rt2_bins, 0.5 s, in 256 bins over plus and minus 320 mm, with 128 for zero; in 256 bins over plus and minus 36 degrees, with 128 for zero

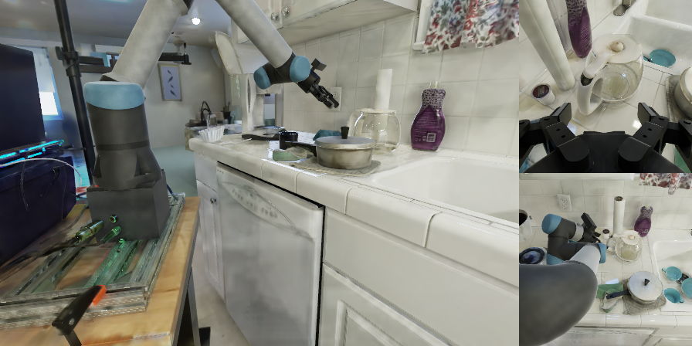R 650 272 159, 60 -44 -67, -59 -80 0, 85. Camera 232 -642 184, 14 95 -28, 99 -15 -2

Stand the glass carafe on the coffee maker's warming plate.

0 134 130 127 122 122 101 15
